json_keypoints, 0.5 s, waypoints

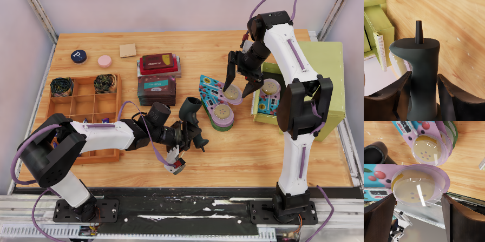R 346 -164 172, -7 38 -92, -14 -92 -37, 62. L 237 -35 75, 2 -81 -58, -11 58 -81, 35. Camera -187 -27 936, 48 3 -88, 1 -100 -3
{"right": {"points": [354.9, -209.8, 282.8, 351.7, -126.6, 187.2, 340.1, -201.6, 157.2]}, "left": {"points": [234.5, 61.9, 144.8, 234.0, -19.6, 52.6, 240.3, -51.4, 97.1]}}

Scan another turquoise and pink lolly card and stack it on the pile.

{"right": {"points": [353.1, -212.3, 283.6, 356.2, -130.4, 189.2, 334.8, -191.4, 161.7]}, "left": {"points": [234.4, 62.0, 144.9, 235.8, -29.8, 66.9, 238.0, -41.3, 83.1]}}
